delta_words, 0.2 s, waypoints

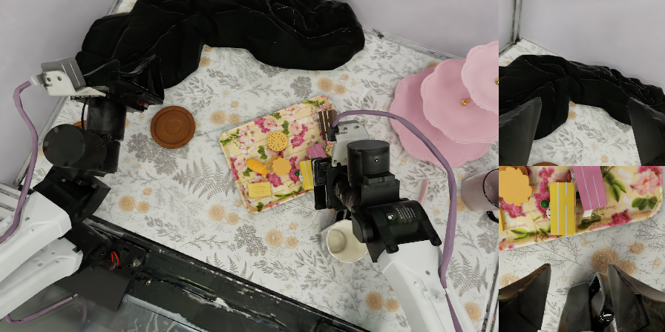R 169 655 97, -10 87 48, 99 3 17, 58. L -205 507 293, 11 -10 99, 91 -39 -14, 86. Camera 765, 0 98 21, 100 0 0

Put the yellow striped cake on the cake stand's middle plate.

R left 9 down 1 away 3 tipnear 1 ccw 4 tipright 1 close 1
